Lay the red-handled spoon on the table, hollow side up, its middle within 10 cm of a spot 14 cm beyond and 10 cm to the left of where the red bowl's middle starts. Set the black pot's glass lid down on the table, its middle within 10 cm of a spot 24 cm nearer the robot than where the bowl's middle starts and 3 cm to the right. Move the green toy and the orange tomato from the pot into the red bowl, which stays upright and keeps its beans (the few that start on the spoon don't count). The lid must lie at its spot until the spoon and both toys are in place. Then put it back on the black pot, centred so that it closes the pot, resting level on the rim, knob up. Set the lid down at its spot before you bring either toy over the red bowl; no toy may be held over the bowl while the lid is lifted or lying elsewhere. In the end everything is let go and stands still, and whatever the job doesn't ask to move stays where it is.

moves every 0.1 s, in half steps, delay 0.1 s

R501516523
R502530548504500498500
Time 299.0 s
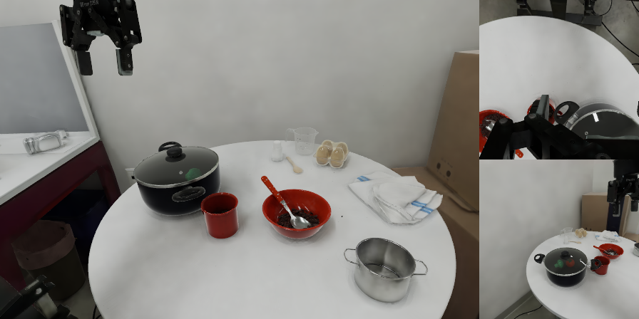C527 R449516359490598483410498543088e409415264

R501544573
R502554588505500496500
R502556598
R504542582504502498500
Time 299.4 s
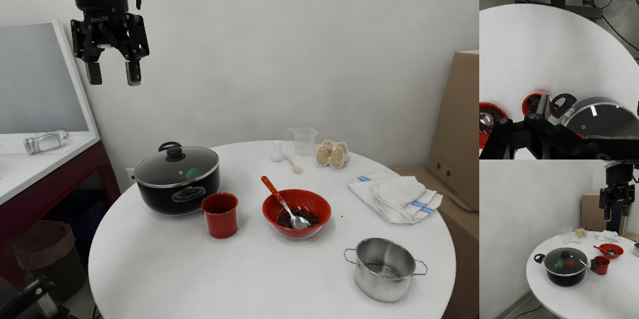C527 R448523368492599486409498542088e412416271

R507540582504502498494
R509540586505502496494
R508544593506502495495
R507536578504502495500
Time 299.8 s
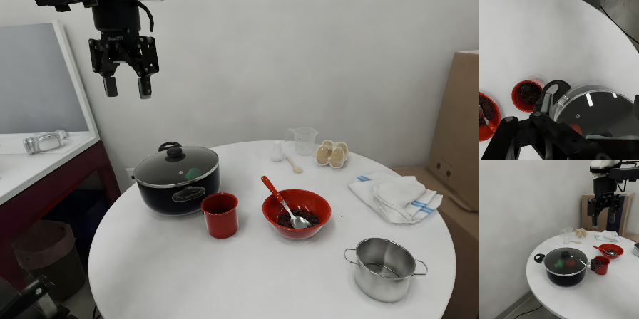C527 R448530378492599489409497542082e416417281

R508540580504502495500
R509542586504502495500
R510546594505502494500
R509538579502502494500
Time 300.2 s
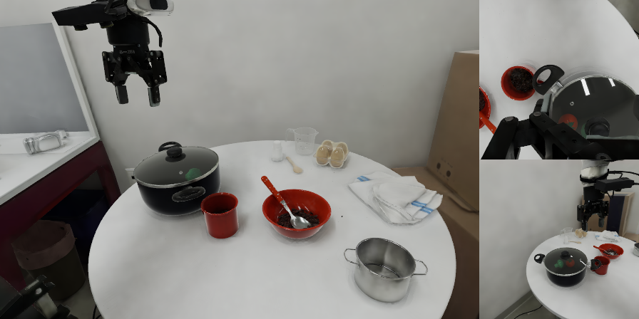C527 R448535386493599490409497542082e419419288

R508542580502500494495
R509544586505500494495
R510548594505502494495
R509538579505502494500
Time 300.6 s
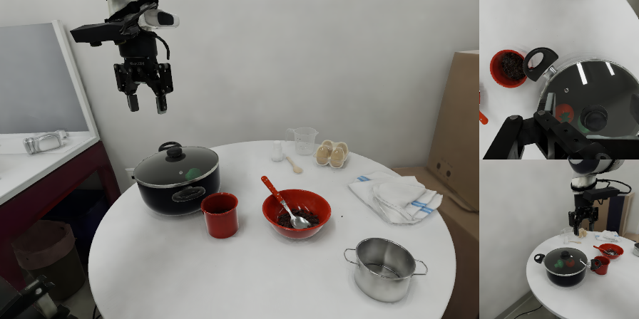C527 R449541396494599492409498542077e423423297

R508544580505502494500
R511548583505502494500
R509556589506502495500
R510546574505500494500
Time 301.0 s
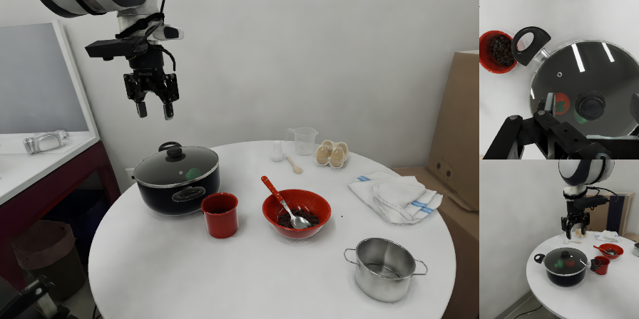C527 R449548406495600494409498542077e426428305

R509554569505500494495
R511556563505502494495
R509556559505502494500
R511552553505502494500
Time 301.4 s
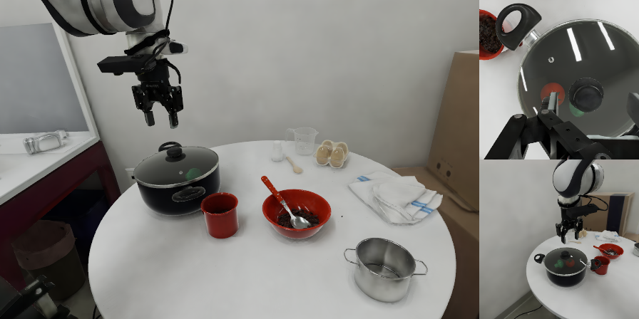C527 R449556414496600496409498542072e428434313

R511542546505502494500
R513534537504502495500
R513528530504502495500
R512522524502500494500
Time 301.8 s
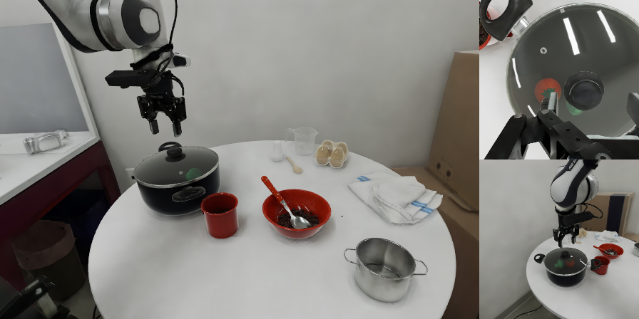C527 R449564419496600498409498542072e429439318

R510520520502500494500
R509518519502500494500
R510518517503502492500
R510518517503502492500
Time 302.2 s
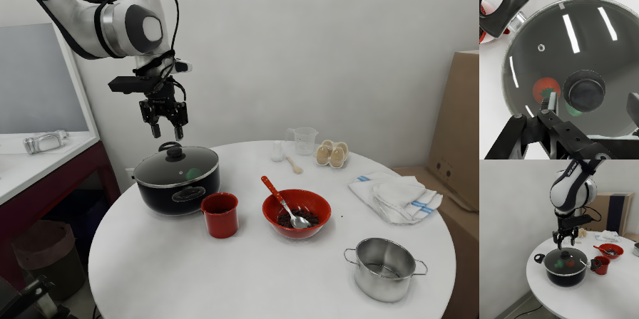C527 R449567419497600498409498542072e430440320

R511514516502502494500
R509508514
R510502513
R510498513
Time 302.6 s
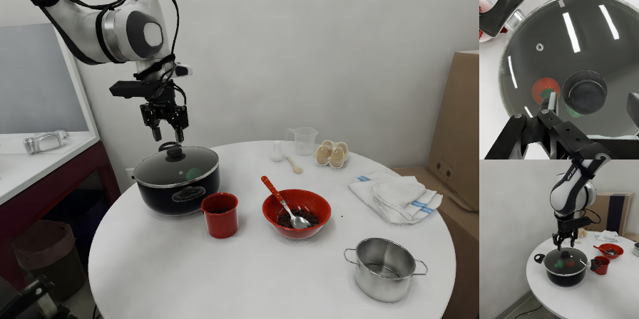C527 R449569420497600498409498542072e430442321

R510498513
R509500512
R504502508
R502502504
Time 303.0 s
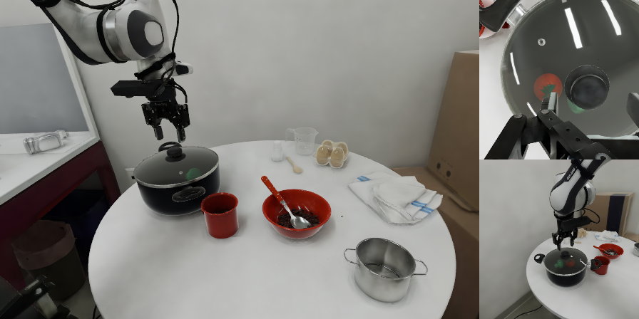C527 R450568421499600499410500543072e430442321

hold
hold
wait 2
R500516500500500500495
R499530502500500500495
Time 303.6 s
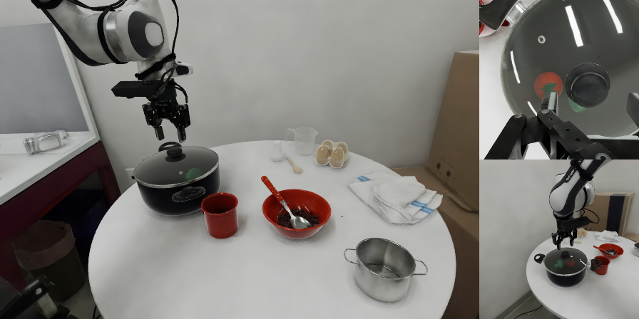C527 R450569422500600499410500543071e430443322

R499540504
R499536504
R499532504
R499526504
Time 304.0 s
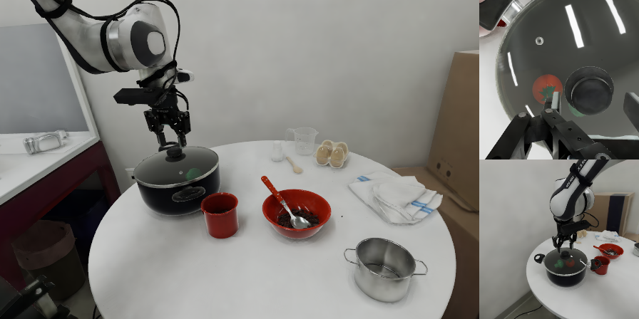C527 R450574422500600499410500543067e430445323

R499522504
R499520504
R501520506
R501520506
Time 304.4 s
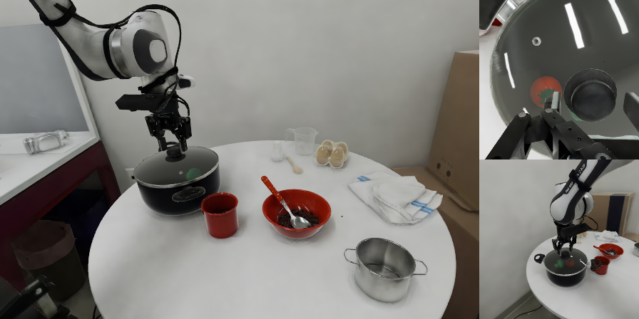C527 R450577422500600499410500543067e431447325

R501516506
R499510504
R500504503
R499502502
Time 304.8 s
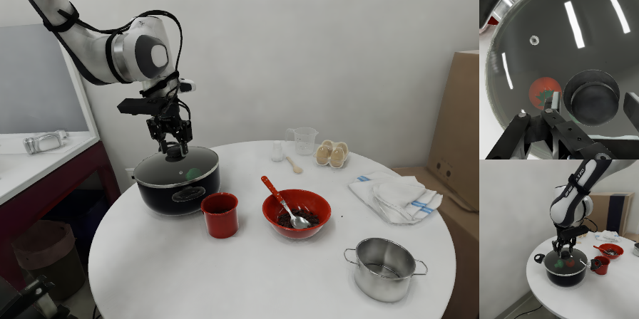C527 R450579423500600499410500543067e431448326

hold
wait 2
R500500500500500500460
R500500500500500500460
R500500500500500500460
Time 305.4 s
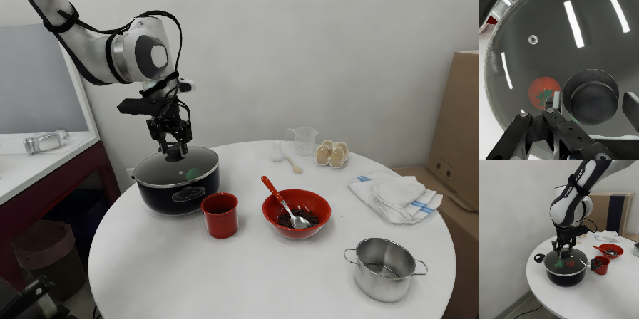C527 R450579423500600499410500543060e431448326

R500500500500500500460
R500500500500500500460
R500500500500500500460
R500500500500500500460
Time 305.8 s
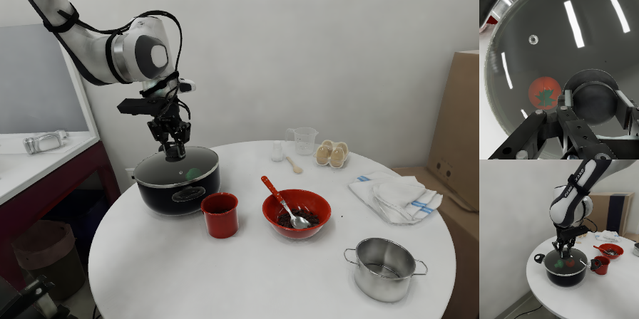C527 R450579423500600499410500543045e431448326

R500500500500500500460
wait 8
R500478497
R498456496
R507420478
R514384458
R527384430
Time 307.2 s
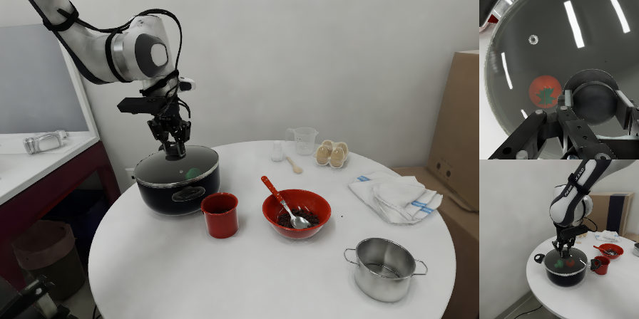C527 R451576423500600500410500543045e431446324

R537400403
R541426381
R529452394496496505490
R526464397498496506490
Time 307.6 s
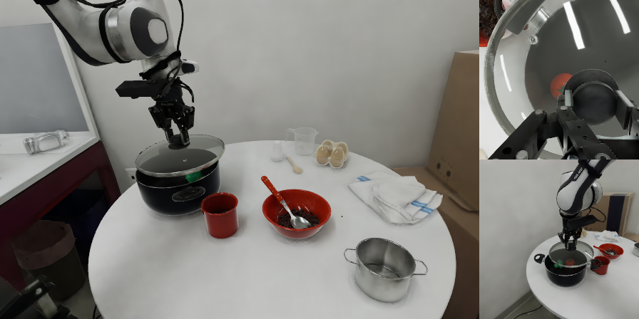C527 R457567415502600500410502544045e431439318

R524470403501496506490
R528472401504496505490
R523470418505496504490
R526468415505496504490
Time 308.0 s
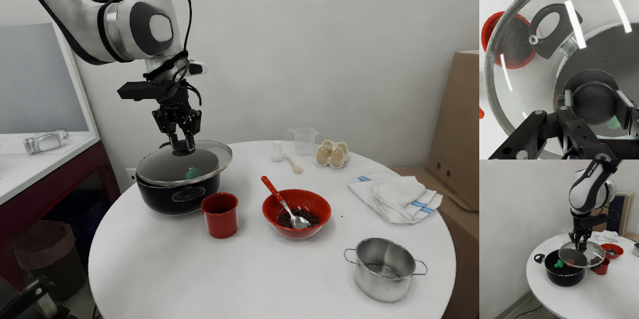C527 R464567402501600498410502544045e432434311

R528466411505496504490
R531468404505498504490
R523468418
R525468416
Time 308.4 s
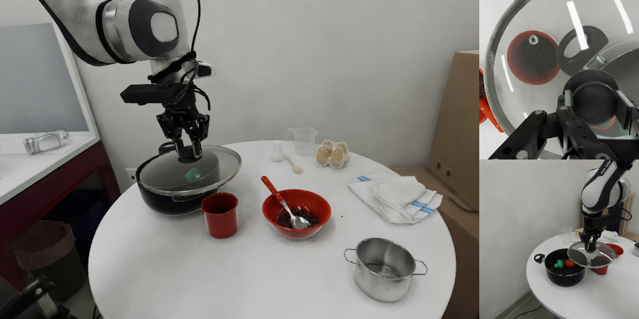C527 R469567392501600498410502544045e432431306

R526468415505496504490
R532470407505496504490
R526470422506496502490
R528470419504496501490
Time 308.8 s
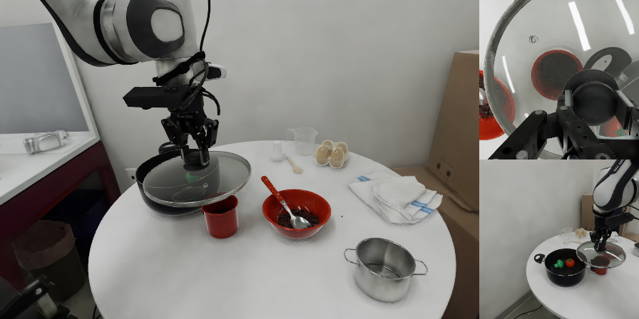C527 R474567382500600497410501544045e432428301

R527470416504496501490
R529470410506496502490
R523470425506498502490
R527470420506498502490
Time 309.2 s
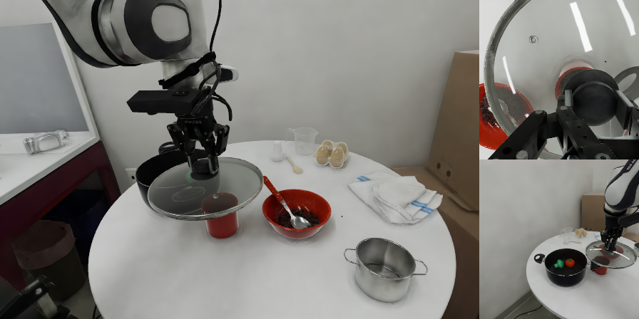C527 R480567371500600497410501544045e433425297

R528472419506496502490
R531472411506496502490
R525472426504496501490
R526472422504498501490
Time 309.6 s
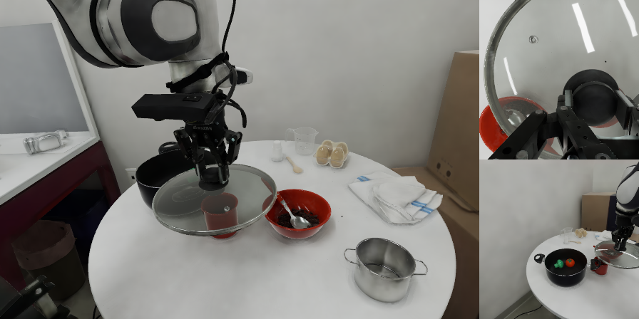C527 R486566360500600497410501544045e433424292

R526472422507498500490
R531474414507496500490
R524474428507496500490
R526478425506496499490
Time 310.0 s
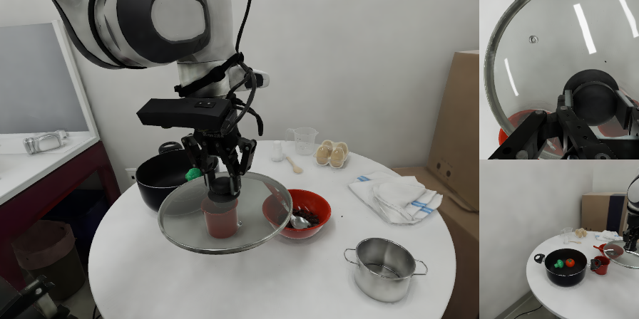C527 R492566350499600497410501544045e433422288

R527480423506496499490
R532484417506496499490
R523484432507498500490
R518508441507498500490
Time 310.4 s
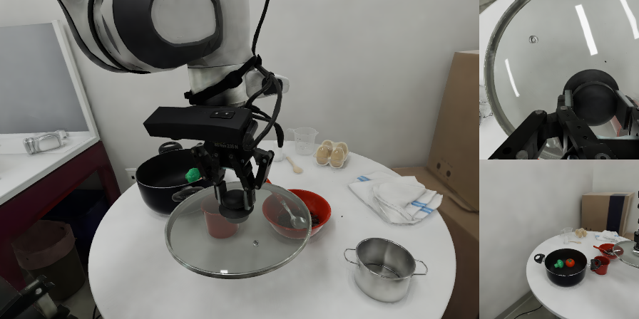C527 R498567338500600497410501544045e434422285

R512530454507498500490
R512552457506496499490
R508546469
R505558479
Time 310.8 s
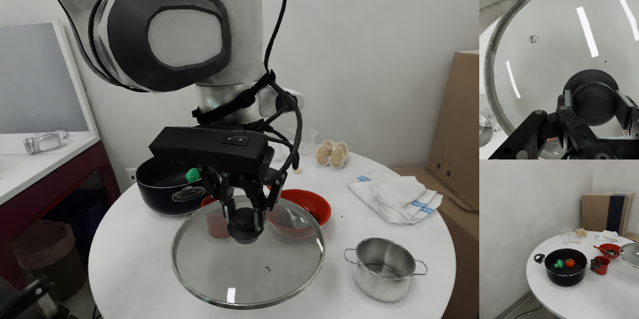C527 R501573331500600498410501544045e437423286

R503568492
R501578498
R500564500
R502570504
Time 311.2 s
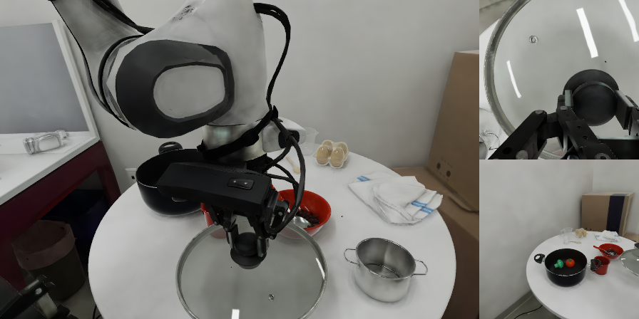C527 R500584329500600498410501543045e444428291

R505566506
R510564507
R510554507
R510546507
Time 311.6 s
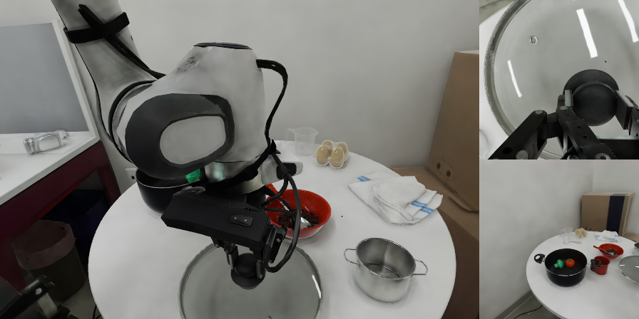C527 R500594329500600497410501543045e450434296

R510536507
R510526507
R508518506
R506512505
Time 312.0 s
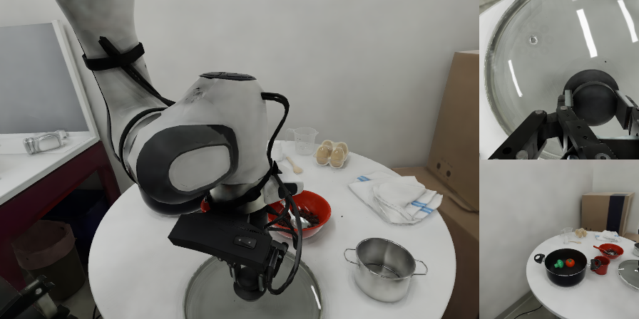C527 R500601329500600497410501543045e454439300

R505508506
R504506505
R504506505
R504506505
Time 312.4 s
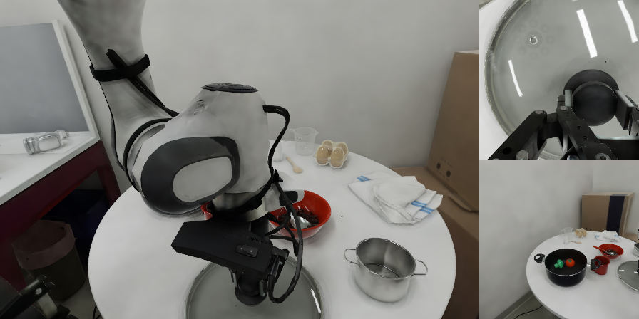C527 R500604330500600497410501543045e456441301

R505502504
R503502502
R503502502
R503502502
R503502502504500501524
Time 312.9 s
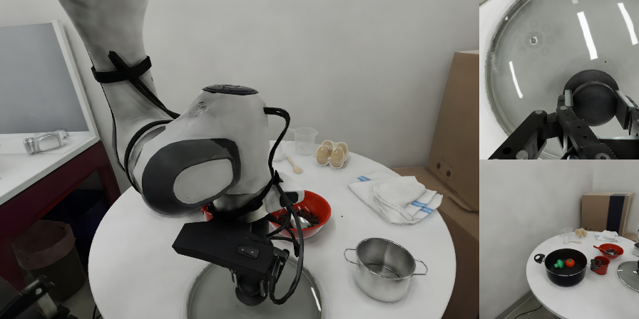C527 R501604330500600498410501543045e457442301

R503502502504500501524
R503502502504500501524
R500502500502500501517
R496500499500500503508
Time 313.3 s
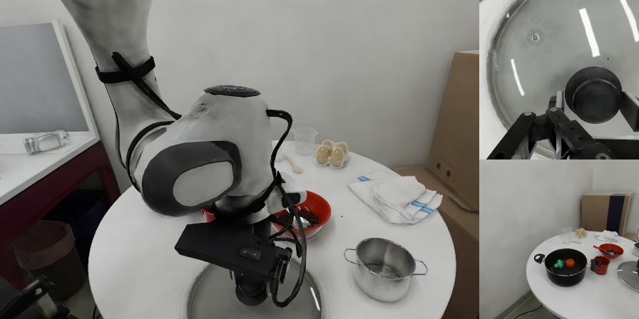C527 R502605330500600500410501543064e458442301

R494500498
R494498501
R496498499
R497498498
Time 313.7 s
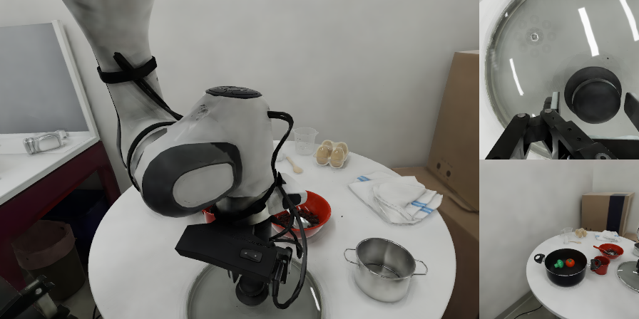C527 R501605331500600500410500543068e458442300

R497498498
R497498498
R497498498
R497498498
R497498498
R497498498
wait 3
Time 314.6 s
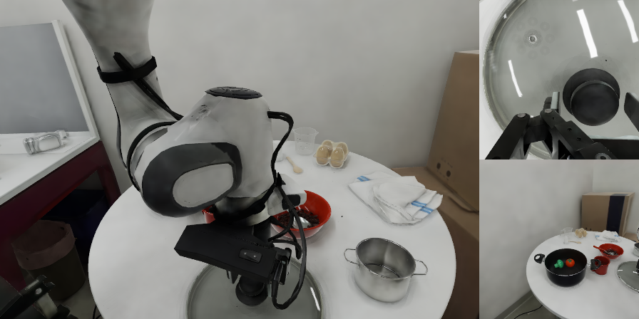C527 R501605330499600500410499543068e458442300

hold
R501472498
R501446498500498500500
R503408510506482499500
R504378515508468499500
R503374532513458500495
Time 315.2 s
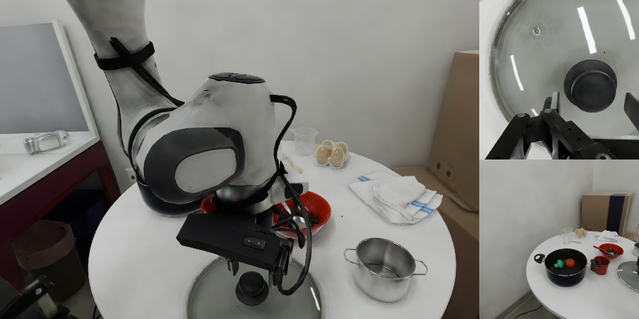C527 R502599332499600501408499539068e455438298

R504382545513452500495
R506410559513452500493
R506440572512454501500
R509466569509462502500
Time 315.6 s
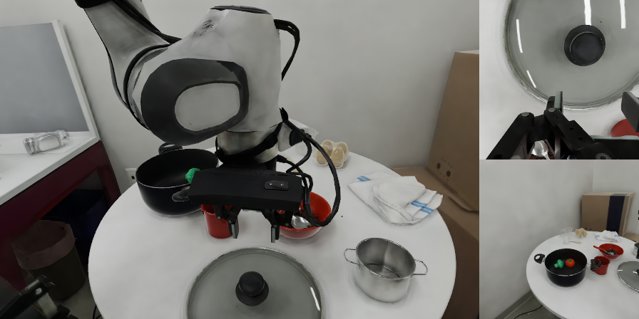C527 R503582340498600507402497518062e449430289

R516486579509466502500
R521498585509468502500
R526506596509468502500
R528514603510470503495
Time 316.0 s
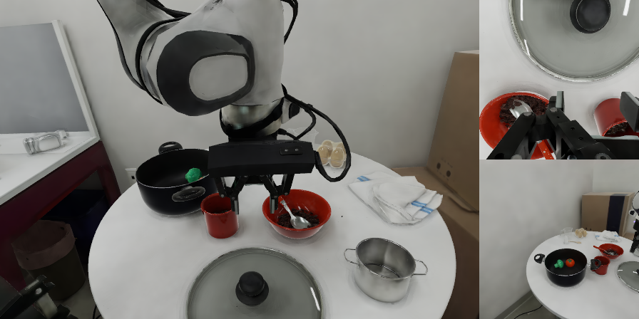C527 R505577352496599511400496497060e449430289

R531518605510470503495
R533520607510468503495
R535522608510468503500
R535520608509468502500
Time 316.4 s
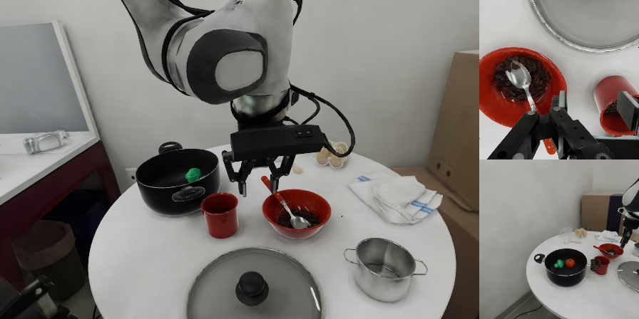C527 R507577365494599514401496484055e453434293

R535522608509468502500
R535524608510464500495
R535528608510462500495
R531530595510466500500
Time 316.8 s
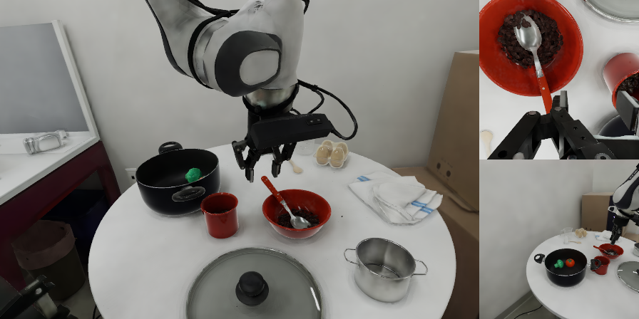C527 R510577379490598518405496467052e459440296

R529536586509470502500
R526540576507474500500
R523540567506476499500
R519538559506480499500
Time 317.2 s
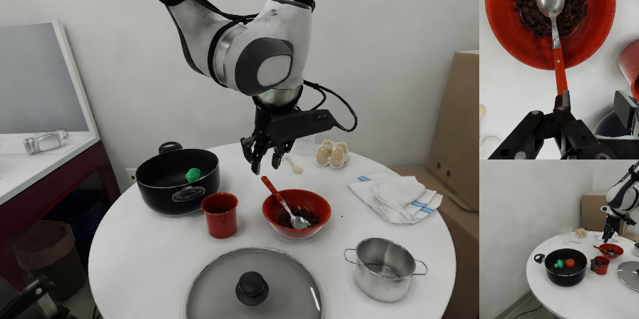C527 R513579391486597521412498453049e464448300

R515532544503486500500
R512532534503488500500
R510532527501490498500
R507534525501490498500
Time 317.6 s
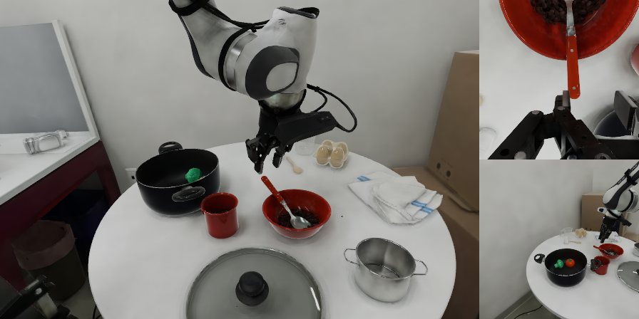C527 R514581396484596522415498447049e467453302

R505534524501492498500
R505536524501492498500
R505536524501492498500
R505532521500492497500
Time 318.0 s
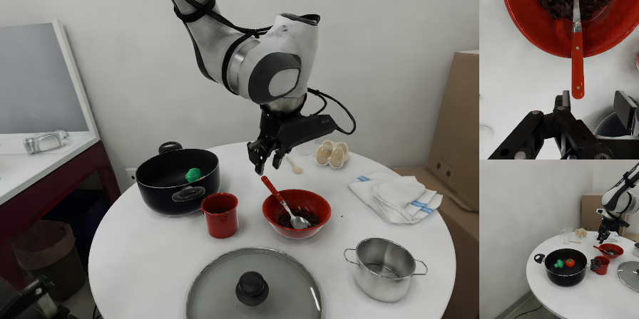C527 R514584398483596522417498445049e468455303

R504528518500494497500
R504522515
R503520512
R504518511
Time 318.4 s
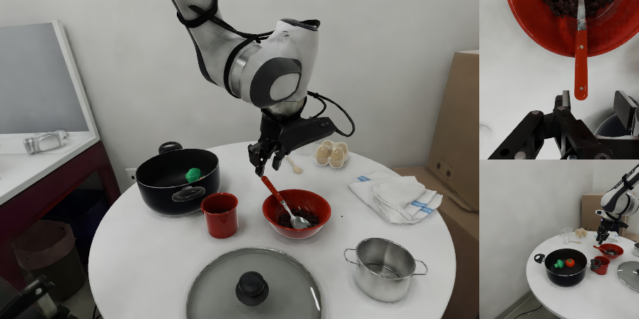C527 R514585399483596522418499443049e469457304

R506518509
R504516508
R504512505
R503508502
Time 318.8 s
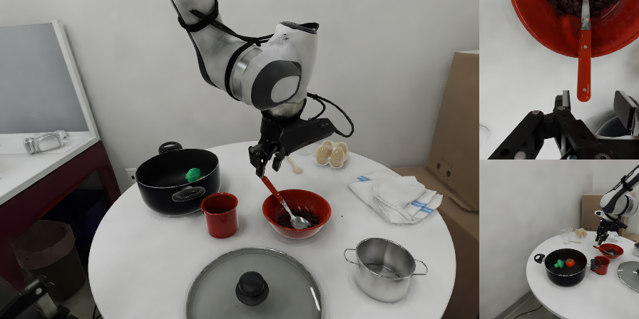C527 R514587400483596522419499442049e470459304

hold
hold
R501496498
hold
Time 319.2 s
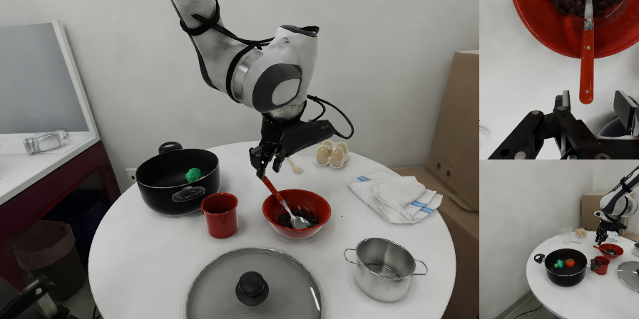C527 R514587400483596522419499442049e470460305

hold
hold
hold
R500498497
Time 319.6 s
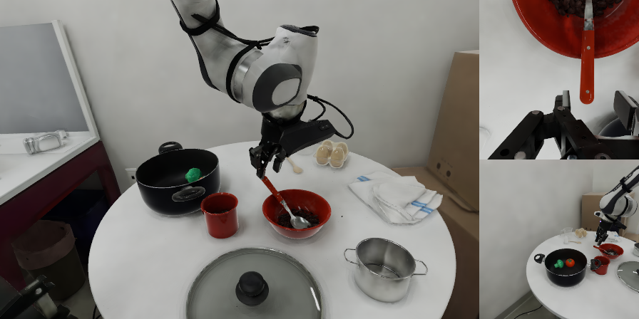C527 R514588400483596522418499442049e470460305

R500496497
R500496497
R500496497
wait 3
R497500498
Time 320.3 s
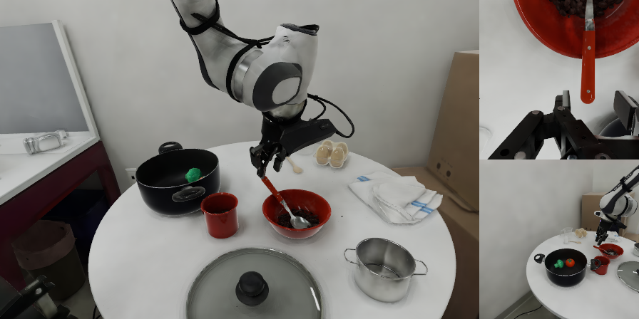C527 R515587400484596522418499442049e470459305

R497502498
R497502498
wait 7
R499516504500500500495
R500530507500500500495
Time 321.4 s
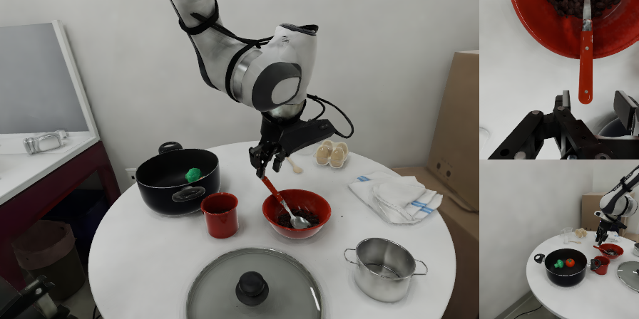C527 R514587400484596521418499442049e470459305

R500540510
R502540514
R504542515
R507538518
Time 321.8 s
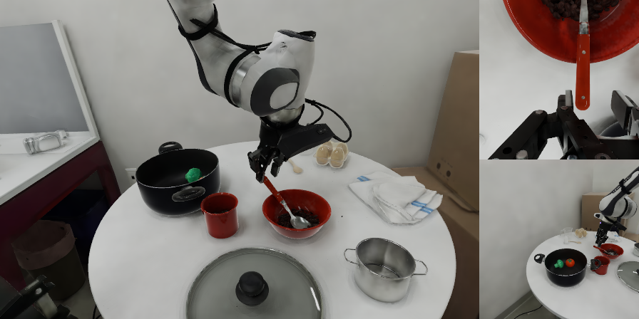C527 R513591399483597520418498442044e470461306

R509536519
R512534521
R511534523
R512532524
